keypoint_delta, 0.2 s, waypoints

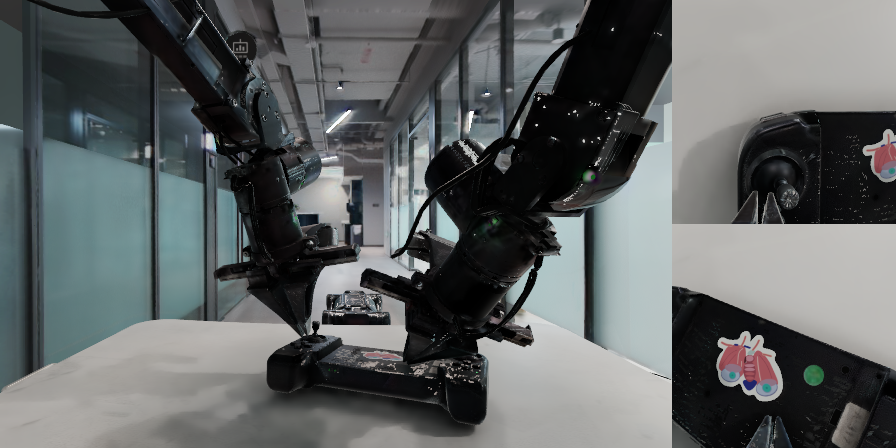R 76 141 431, -34 74 58, 93 36 9, 0. L -37 124 483, 26 94 23, 92 -17 -35, 4. Camera 182, 0 2 100, 100 0 0

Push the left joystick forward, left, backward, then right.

R502507495505508492505507491 L507498501497499506505497502
